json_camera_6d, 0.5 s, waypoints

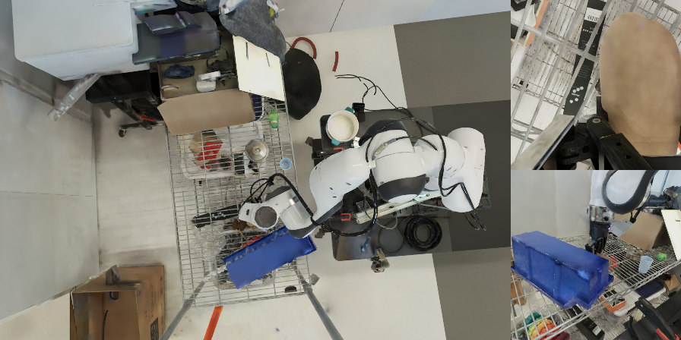R 28 178 1471, -1 9 100, 55 83 -7, 50. Camera 1524, 0 -9 -100
{"arm": {"position": [0.028, 0.178, 1.471], "rotation": [0.834, -0.549, 0.062, 0.552, 0.831, -0.067], "gripper": 0.050}}

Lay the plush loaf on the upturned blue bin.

{"arm": {"position": [0.001, 0.311, 1.306], "rotation": [0.873, -0.486, 0.039, 0.488, 0.869, -0.083], "gripper": 0.011}}
